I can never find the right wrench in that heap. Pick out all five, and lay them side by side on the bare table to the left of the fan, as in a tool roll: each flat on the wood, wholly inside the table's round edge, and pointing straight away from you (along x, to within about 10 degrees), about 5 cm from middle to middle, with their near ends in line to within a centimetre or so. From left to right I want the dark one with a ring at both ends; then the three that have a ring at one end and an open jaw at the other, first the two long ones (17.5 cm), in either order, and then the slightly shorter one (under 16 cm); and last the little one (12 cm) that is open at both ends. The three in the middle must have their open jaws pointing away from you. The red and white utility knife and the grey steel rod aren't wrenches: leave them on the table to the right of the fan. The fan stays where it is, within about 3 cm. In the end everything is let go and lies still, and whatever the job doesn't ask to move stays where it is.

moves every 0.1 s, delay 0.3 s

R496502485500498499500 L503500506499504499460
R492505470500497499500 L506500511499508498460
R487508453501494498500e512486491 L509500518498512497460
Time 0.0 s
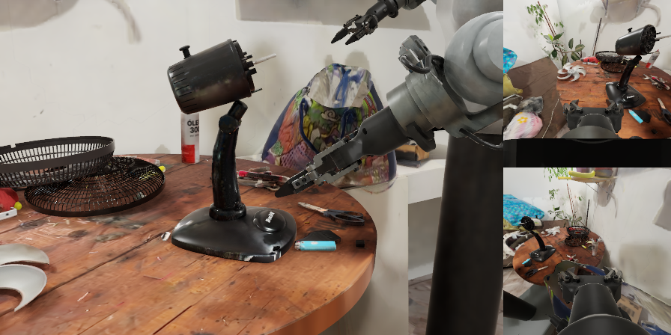C516 R560516635423559475470501595090e679491588 L510553417428558538546499589090e650510385

R485510443501493497500e513479493 L511501521497515496466e483476462
R485515436502491494500 L513502525496518496478e476471456
R483516435502490495500 L515503528496519496489
R478515436502489495500 L515502530496520496500
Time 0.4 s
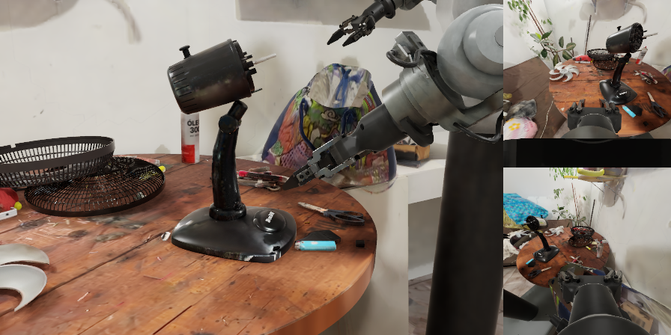C516 R555517622425560472465500594090e681489586 L513553423436561546557499582043e646506378

R476515437502488495500e488478522 L514502531495520496500e459478462
R472515439503485495500e478471534 L514502531495520496500e452476462
R473521440504484492500 L515503532495520496500
R466522444506481491500 L514504532495520497500
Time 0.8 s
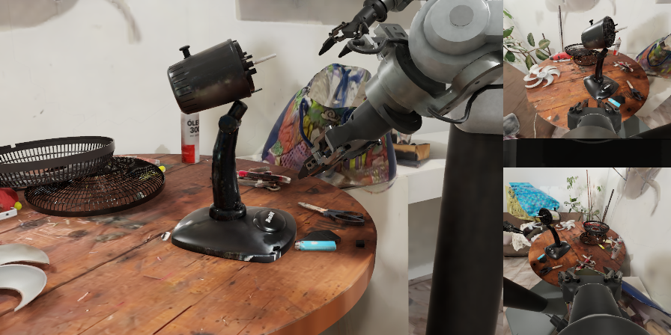C516 R547523597433565465453500588090e680484589 L518554434454568557578500563027e634497363

R461523447507478492500 L513503533495521498500
R457525460509475492500 L513503532494520498500e426468478
R457526471510474491500 L512504531494520499500e416456483
R456526485511475491500 L512505530494519499500
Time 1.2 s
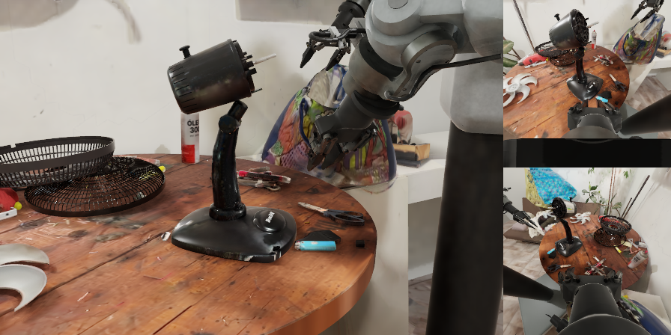C516 R534530576449574456435500576090e664475605 L524555448475574563593499538026e611488350

R457526493512475492500 L510506527494517499500
R460527500513476494500 L508506523495516500500
R463527503514477495500 L507507520494515500500
R469528509515477495500 L507506519495513500500e438461536
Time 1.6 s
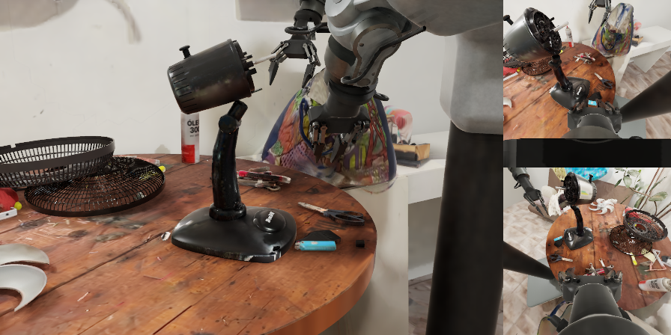C516 R517540568474585454413500549090e627465620 L529556462494579561599499511026e576471346

R472527512515477496500 L505504518496512501500
R476527515515479497500 L504504515497509500500
R479528518515479499500 L502503514498508500500
R484526519514481500500 L501503511498506501500
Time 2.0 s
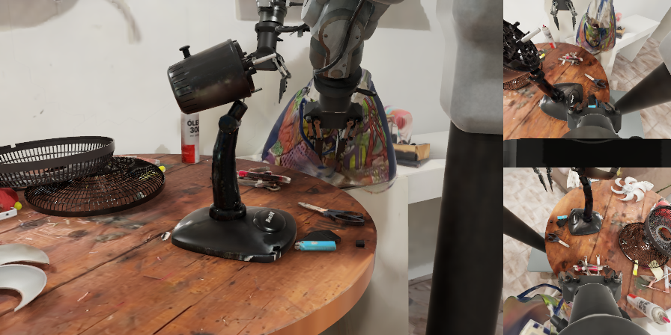C516 R503551571493594467401499517090e596459619 L532558471506583556599499490026e545448358

R489523519513484500500 L501502509499505501500
R492519517510487500500 L501501505
R495516515508489501500
R497513512507492501500e492494495
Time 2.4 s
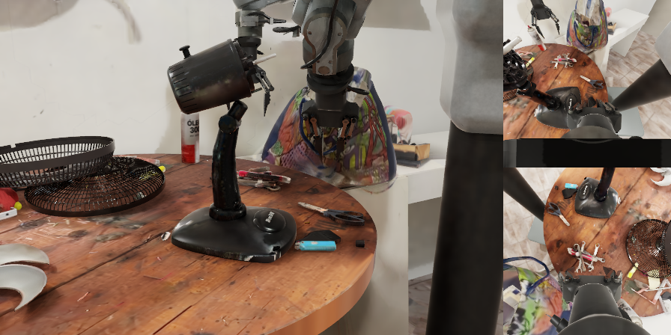C516 R495561580501599487401499488090e579457614 L533559476511584553598500479026e535443367

R499510509505494501500e493493496 Le498495504
R499504504503496500500 Le498495504
L498500499
hold
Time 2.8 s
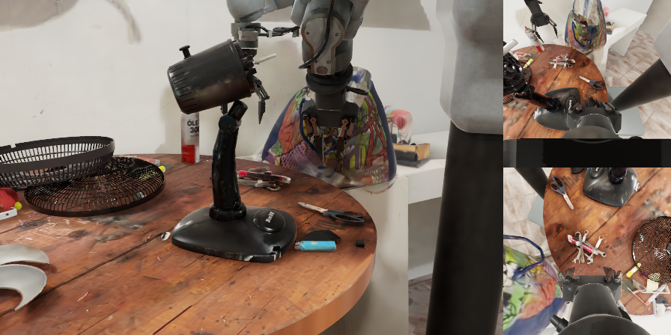C516 R493567586500600498404500474090e575456611 L534559477512584552598500478026e533443369

hold
hold
hold
hold
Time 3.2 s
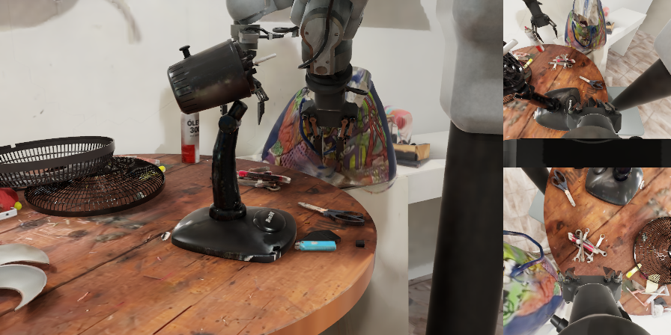C516 R493568586500600500404500471090e574455611 L533559477512584552598500478026e533442369

hold
R505504497494499499460
R510509494488499497460
R514519496485500495460
R517526494483499494467
R516531495487499495478
R512532498492500496490
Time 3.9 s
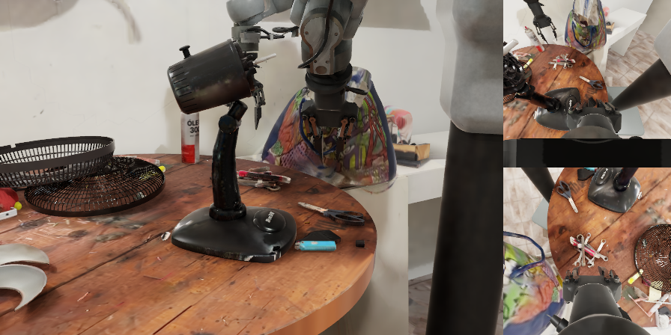C516 R496570583503599488405500469054e575457611 L533559477512584552598500478026e533442370

R507526497496500498500
R504521497
R502511498
R502505499
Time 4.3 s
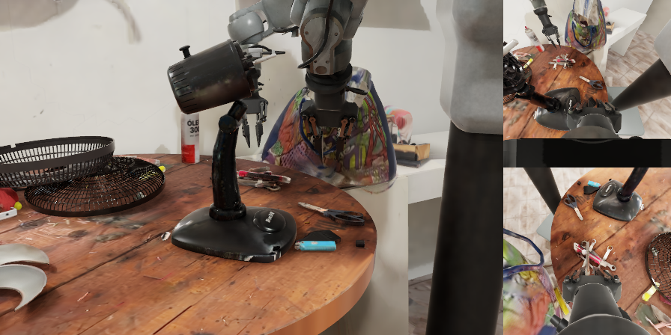C516 R501581581510596472406500467027e574464611 L533559477512584552598500478026e533442370

hold
hold
R501511498
R502521495
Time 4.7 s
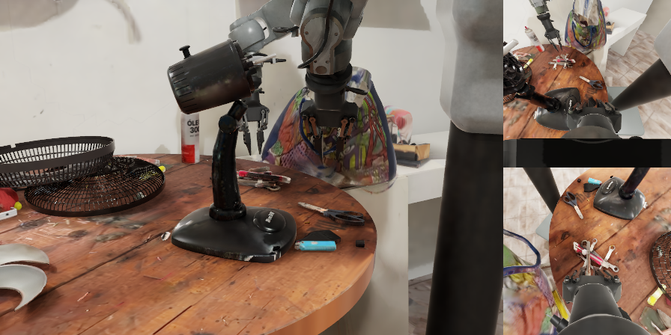C516 R502585581510595472406500467027e573466611 L533559477512584552598500478026e533442370

R505524494
R504522494
R503517496
R503512496
R502506498500499500473
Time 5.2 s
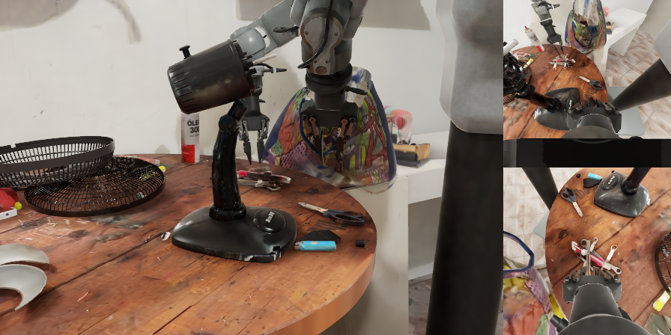C516 R502592579509595472405500467027e572469610 L533559477512584552598500478026e533442370

R501503500500499500473
R500501500500500500485
R500501500500500500487
R500501500500500500487
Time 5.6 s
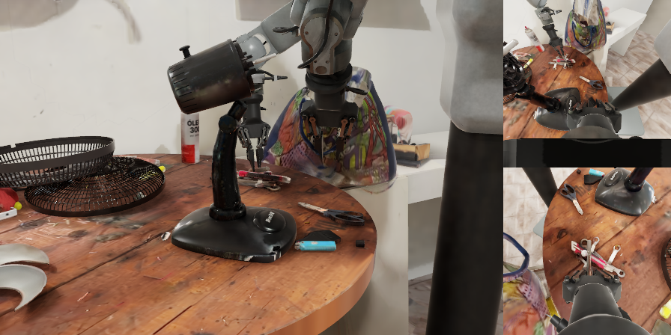C516 R503596578510595472406500467015e570471609 L533559477512584552598500478026e533442370

R500501500500500500487
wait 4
R499487500500501500490
R497473500500502500490
R481459500502511501490
R466452499505519502490
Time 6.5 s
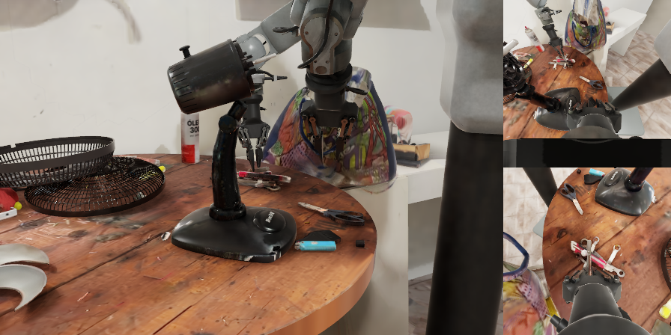C516 R503595578510595472406500467014e571470609 L533559477512584552598500478026e533442370

R456462496506523503490
R450476495507526503490
R450491495507527501490
R449497494507527500490
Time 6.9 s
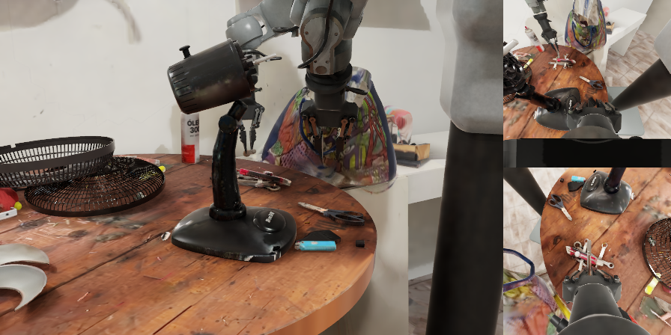C516 R495582579505597476401502487014e571465609 L533559477512584552598500478026e533442370

R453512493507525499490
R455523492507524498490
R468533492504517498490
R477537491502511499490
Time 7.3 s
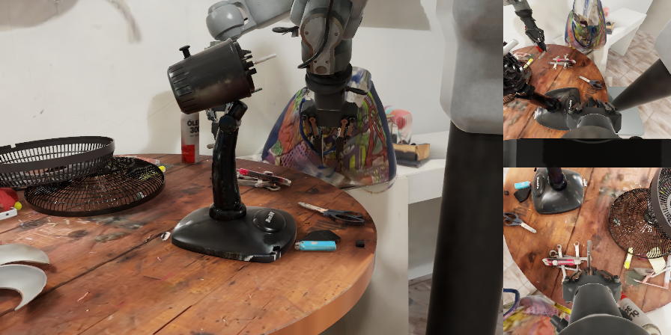C516 R475579579496599487404500529014e561466602 L533559477512584552598500478026e533442370

R490535496501507499490
R495530496501503499490
R497521498
R497515497
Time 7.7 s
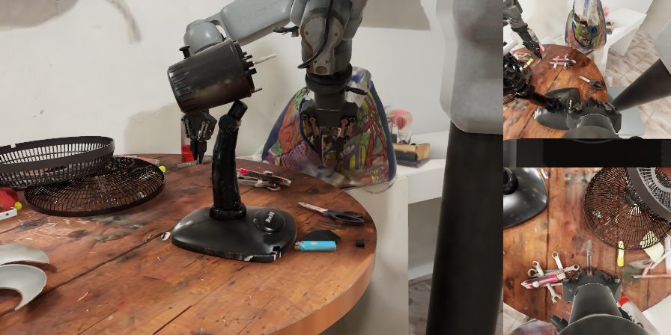C516 R464592578496600494414500550014e549475590 L533559477512584552598500478026e533442370

R498507498499500500514
R499503498499500500514
R501502498500500500511
hold
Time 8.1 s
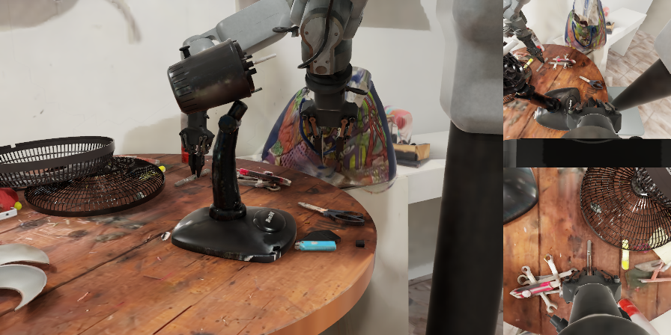C516 R462600577497600495415500552015e546481585 L533559477512584552598500478026e533442370

hold
R499498501
hold
hold
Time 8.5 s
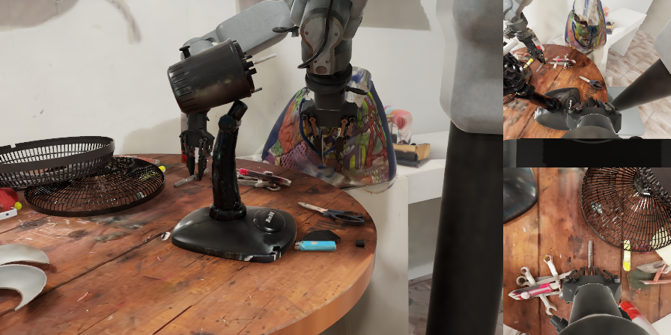C516 R463601577497600495414500552027e546481585 L533559477512584552598500478026e533442370

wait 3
R501487499
R501473499499501500500
R504455500498505502500
R509446500498509503500
R520450498495517505500
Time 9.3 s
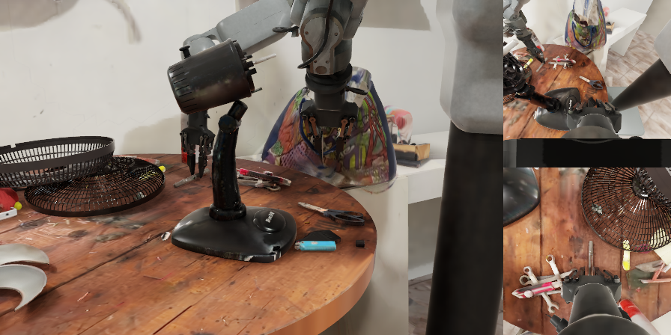C516 R463598576497600494415501552027e547479587 L533559477512584552598500478026e533442370

R529459496493524506500e529426526
R542477504496528505517e529424518
R546487505496531506517e541450525
R551497503497533506511e549478532
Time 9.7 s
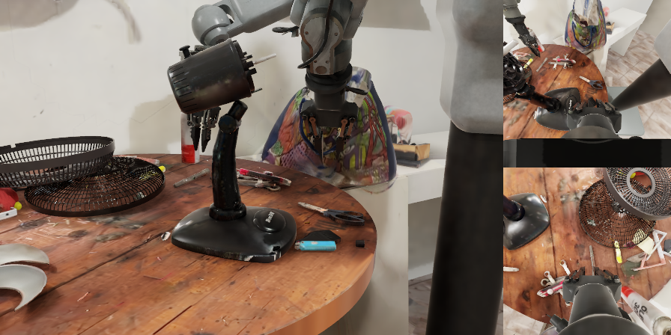C516 R467579573490599488426501567027e556465598 L533559477512584552598500478026e533442370

R552505500497532505500e548498531
R545510493497530503500
R540513493498528501500
R532514492499525499500
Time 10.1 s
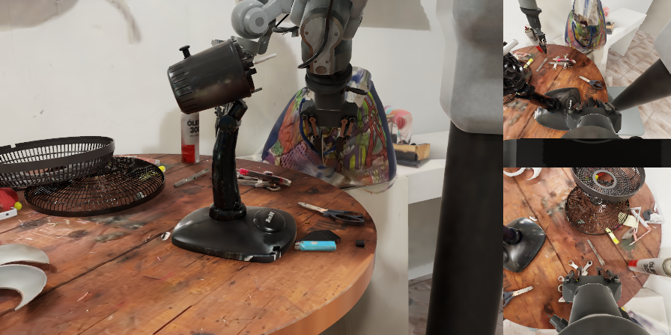C516 R481575573475596491460499592043e569449607 L533559477512584552598500478026e533442370

R529516493499522497500e495501498
R522515494499518497500e489499494
R519515497501515496500
R513513497500512496500
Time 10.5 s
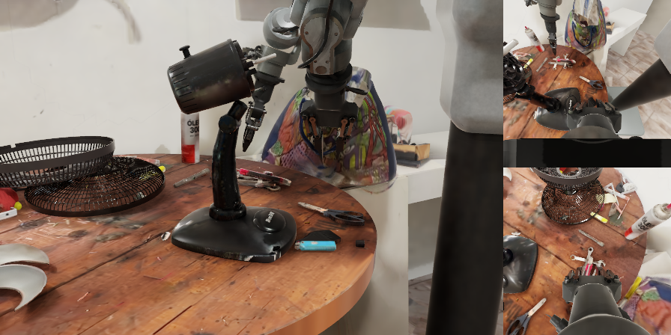C516 R495580571471596500501500600043e577452612 L533559477512584552598500478026e533442370

R511512496499509496500
R504506499500505498500
R501502499
hold
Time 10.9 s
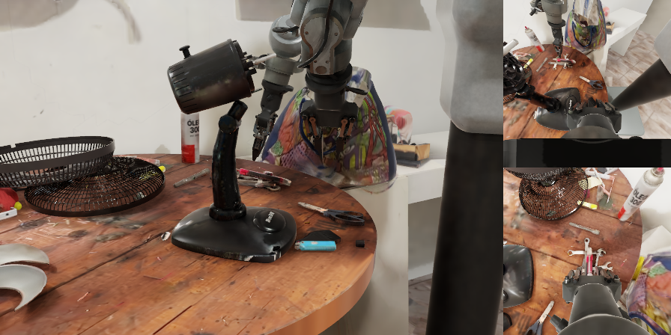C516 R502585570477597505523501597043e574453610 L533559477512584552598500478026e533442370

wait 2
R498511502
R497521503500502500500
R498525503
R498523501
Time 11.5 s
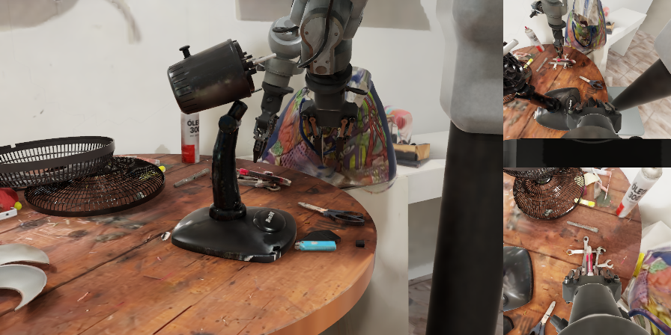C516 R502586570478597505526501597043e573454610 L533559477512584552598500478026e533442370

R498517501
R499512501
R499506500501500500460
R500503500501500500460
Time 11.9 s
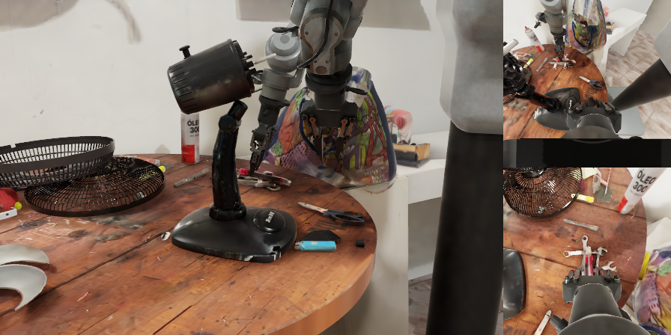C516 R500594571478597506527501596043e569458608 L533559477512584552598500478026e533442370

R501501499500500499469
R501501500500500500472
R501501500500500500472
R501501500500500500472
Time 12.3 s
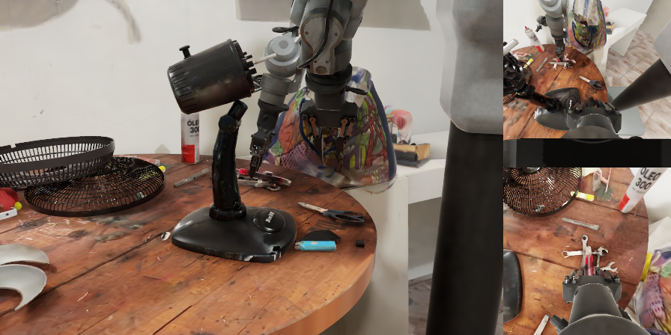C516 R500596571478597506528500596029e567459607 L533559477512584552598500478026e533442370

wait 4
R500486502500499499490
R499471503
R484456518500494499490
R474451530499490498490
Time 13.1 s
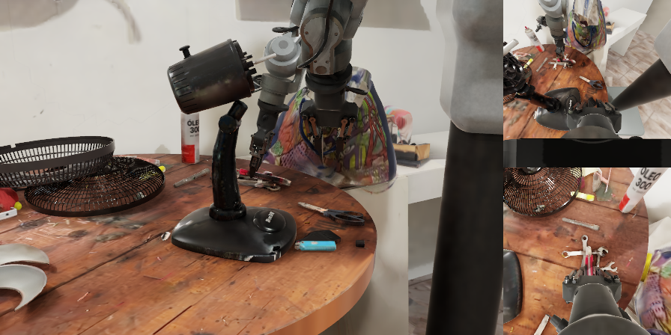C516 R501596571479597506527500596029e568458607 L533559477512584552598500478026e533442370

R461462549500487498490
R458478557500484497490
R459499560501485496490e454469459
R460510559503485495490e439481446
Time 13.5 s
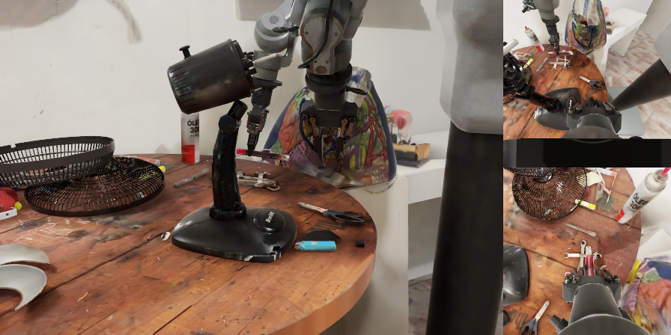C516 R496582578484599502514501599029e571451608 L533559477512584552598500478026e533442370

R469523549506486496490e447508455
R476533538506490497490
R491538517503495497490
R495535509502498499490
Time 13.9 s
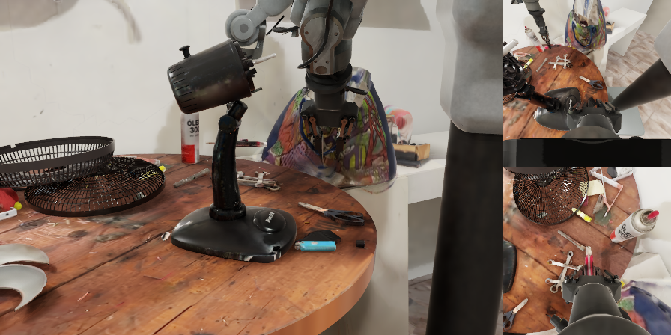C516 R482583597489599496493503600029e558445597 L533559477512584552598500478026e533442370

R497525503e484517483
R498517501e485510482
R498506503502498499514
R497501502501499500514
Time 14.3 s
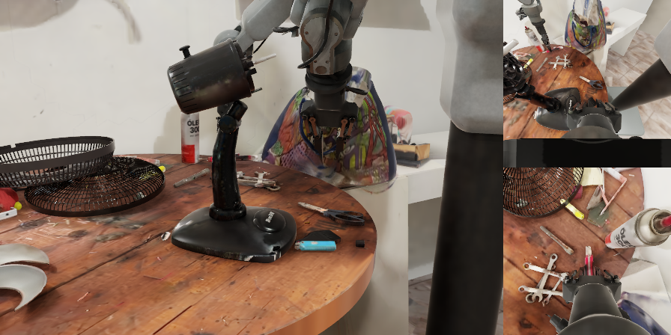C516 R478597604492600498486501599029e548456589 L533559477512584552598500478026e533442370

R497499501500500501512
R498499501
R499498501
R499498501
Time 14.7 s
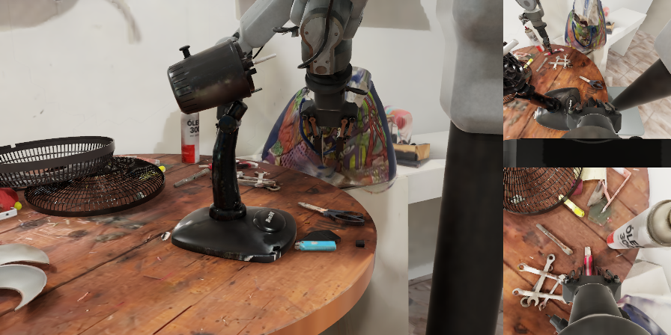C516 R478600605493600499485500599040e545458586 L533559477512584552598500478026e533442370

R499498501
R499499501
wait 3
R500486500500499500500
R500472499
R502453495500494503500
R507444491499489504500e516440500
R515450485497481507500e522442502
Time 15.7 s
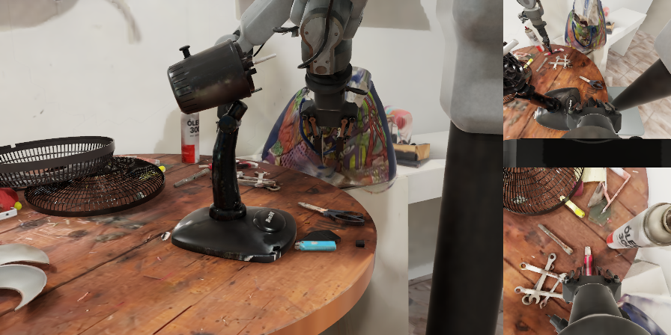C516 R478597605493600498484500599042e546454586 L533559477512584552598500478026e533442370

R520462482498474509500
R528481476495473508480
R528492476494473508480
R529503478494473506486e523498522
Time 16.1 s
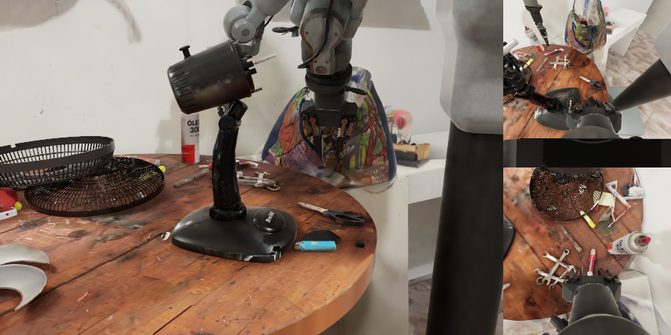C516 R481578600484599494462499592042e553436588 L533559477512584552598500478026e533442370

R527507478494472504500e519507521
R523511477494473503500
R523515478496472501500
R521519482499474499500
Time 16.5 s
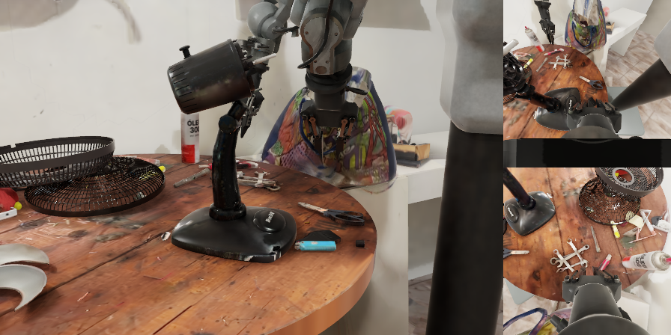C516 R491576590480596479426499568023e561429594 L533559477512584552598500478026e533442370

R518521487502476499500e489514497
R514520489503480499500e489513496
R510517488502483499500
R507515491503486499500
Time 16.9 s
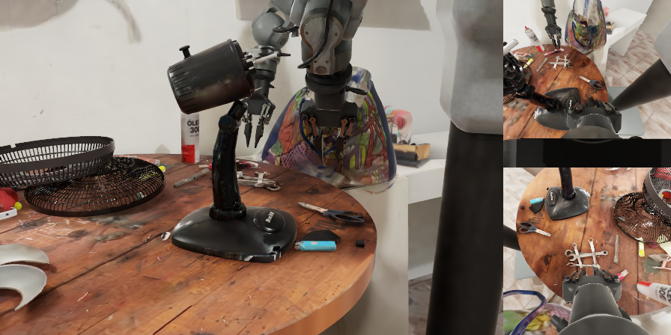C516 R500581582488594469406499533022e561434595 L533559477512584552598500478026e533442370

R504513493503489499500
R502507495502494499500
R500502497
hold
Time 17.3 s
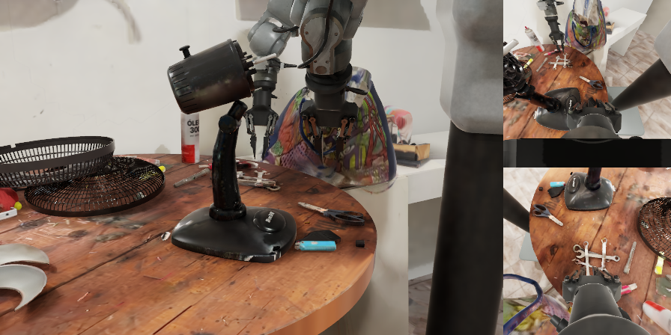C516 R504588578497596471401500511022e557437593 L533559477512584552598500478026e533442370

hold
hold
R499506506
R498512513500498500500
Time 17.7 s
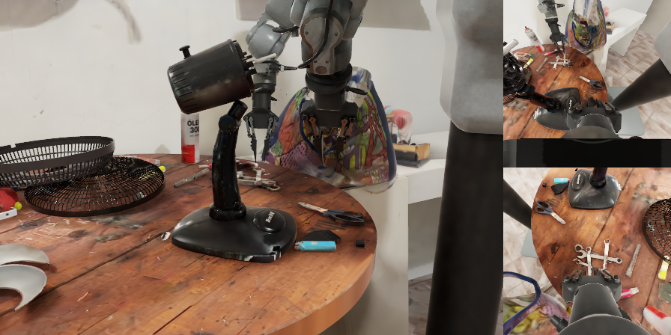C516 R505589577498596472400500508022e555438592 L533559477512584552598500478026e533442370

R500518514
R500521511500498500500
R501519504
R501517501
R500512498
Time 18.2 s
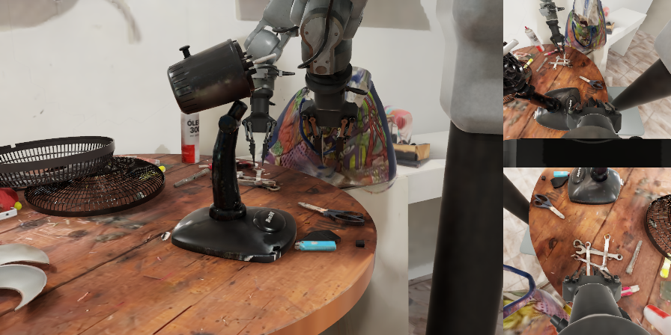C516 R504594581499596472400500505022e553442592 L533559477512584552598500478026e533442370

R500509498
R500505499500500500478
R500502499500500500478
R499500499500500500488
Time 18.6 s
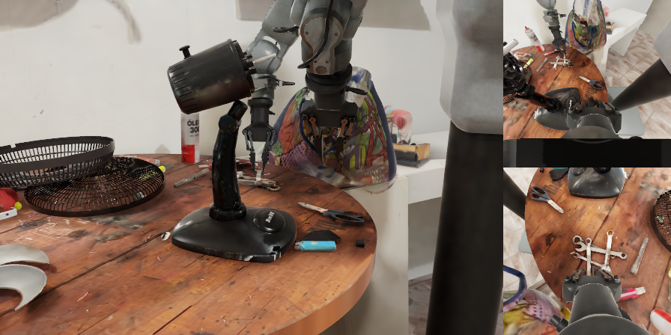C516 R504599582499596472400500504022e552447592 L533559477512584552598500478026e533442370

R499500499500500500490e503502503
R500500500500500500490e503502504
R501500500500500500490
hold
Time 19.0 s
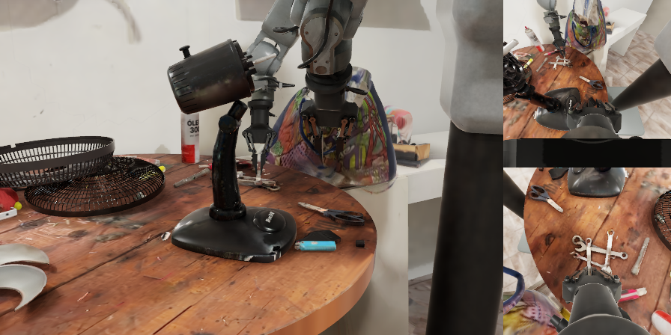C516 R504600582499596472400500504011e552448592 L533559477512584552598500478026e533442370

hold
hold
hold
hold
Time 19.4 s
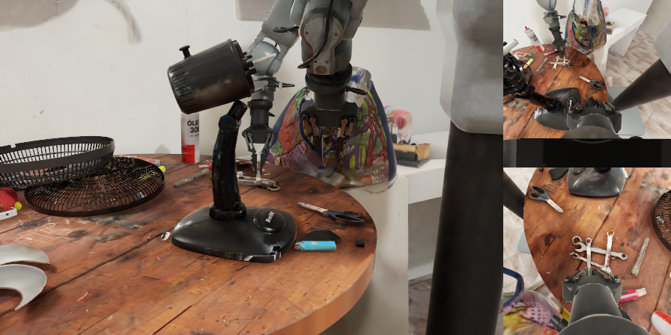C516 R504600581499596472400500504011e552448592 L533559477512584552598500478026e532442370

R500486500 L501506505502500499500
R501472499 L502512511505500499500
R501453495499501501490 L502509507504500499500
R505443490 L501503501
R512444479498502501490e536457512
R519449468496503501490e540461513
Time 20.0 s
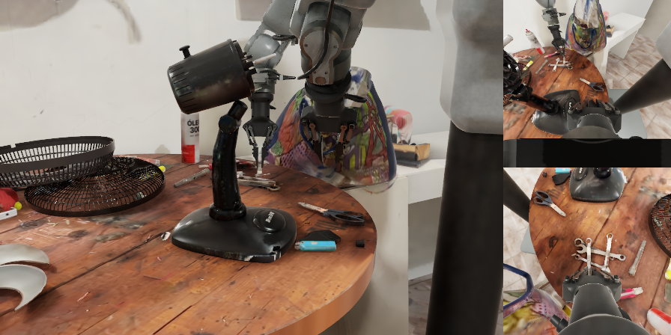C516 R505593581500596472400501504011e555442593 L534561479513582556597500478026e531444371

R528465454494503501490
R533479450495504501490
R538493446495504500490
R536499445494503501490e518500512
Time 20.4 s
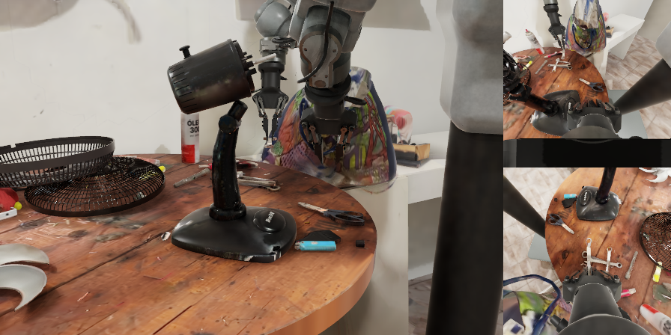C516 R512573571498595469400500507011e567427596 L534562479513582556597500478026e530444371

R534503443494503500490e512508513
R529503439493504501490
R526505437492503501490
R526507437492503500490
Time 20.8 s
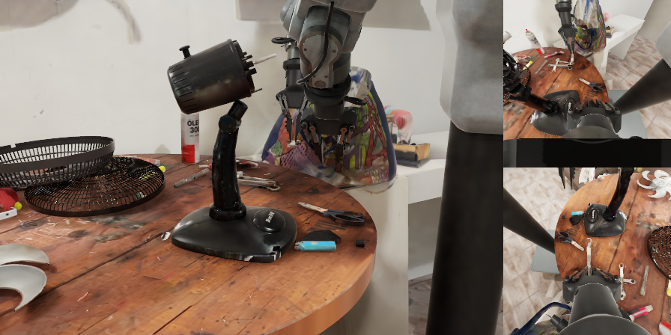C516 R525571550495593464401500513011e574423599 L534562479513582556597500478026e531444371

R522508442494503499490
R519507445494502499490e484527503
R514506453495501500490e485528503
R512505459495502500490
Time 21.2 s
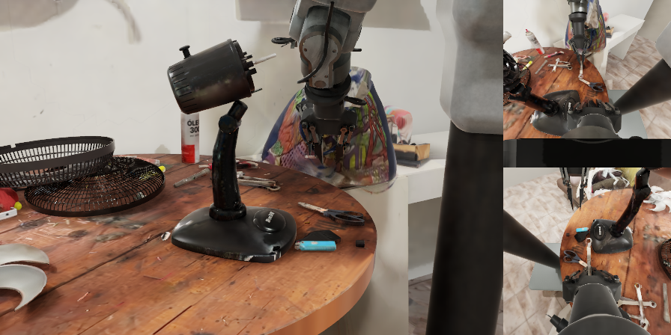C516 R534573526490589456402499520011e572428601 L534562479513582556597500478026e531444371

R509505468496502500490
R508505473497500500490
R505503485
R503501494
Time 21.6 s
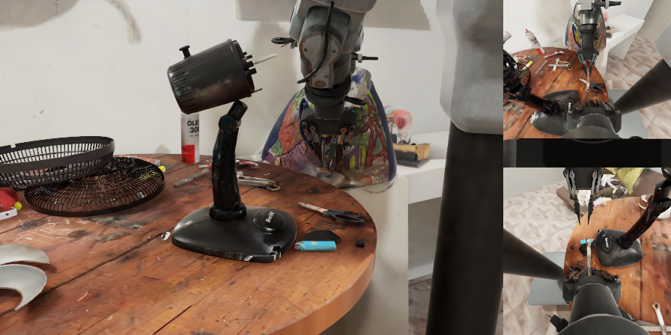C516 R538575509488586451403499523011e566437601 L534562479513582556597500478026e531444371

hold
hold
hold
L503506513
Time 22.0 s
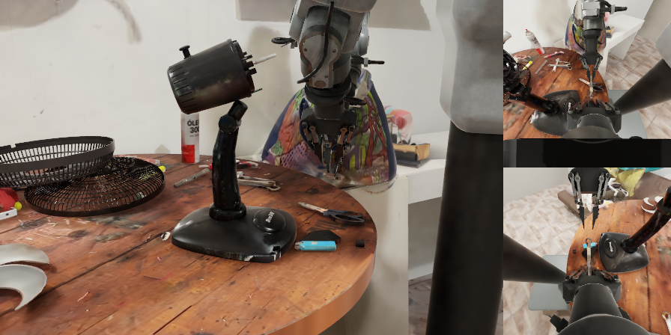C516 R539577504488585449403500523011e563440600 L534562479513582556597500478026e530445372

L505512526502500500500
L508517533503501499500
L508520535503500499500
L507520530
L506519523
L503515515
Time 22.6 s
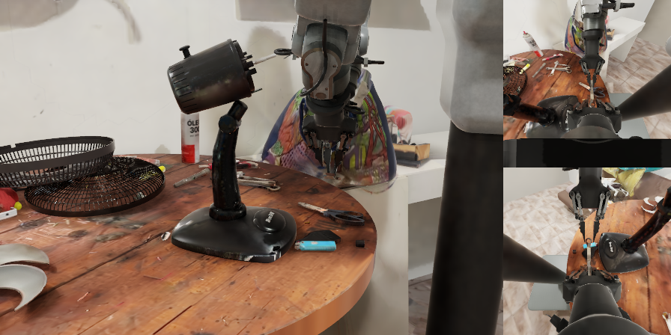C516 R539577504488585449403500523011e563440600 L536567490513580559598500478026e521449380

L502512510501500499500e493515509
L501507505501500499473e498510503
L500503502500500500473
L500500501500500500485
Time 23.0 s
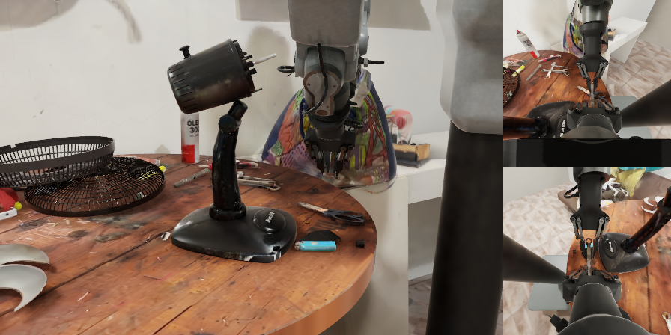C516 R539577504488585449403500523011e563440600 L538574499514579560598500478026e514456390

L500499501500500500489
L500499501500500500489
L500500501500500500489
hold
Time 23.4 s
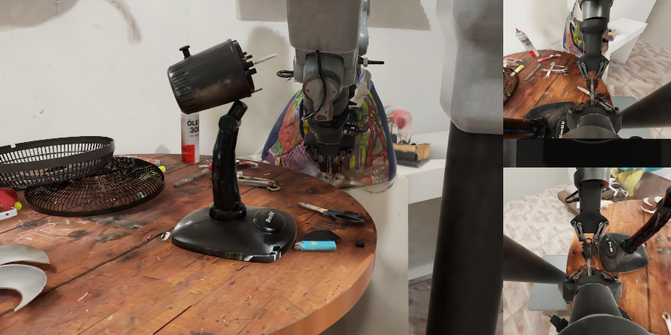C516 R539577504488585449403500523011e563440600 L538575499514579560598499478011e514458390

hold
hold
hold
R501499500500500500516
R501499500500500500516
R500500500500500500513
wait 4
